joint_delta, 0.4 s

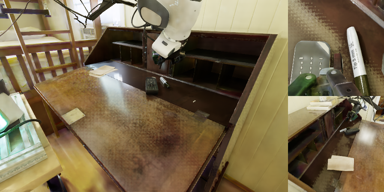R joints -25 30 -11 -104 59 121 59, 614 -259 96, 43 51 -75, 75 -66 -1, 45. Camera 88 -655 286, 61 63 -48, 72 -70 0

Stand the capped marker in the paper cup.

R487531502534489473471501
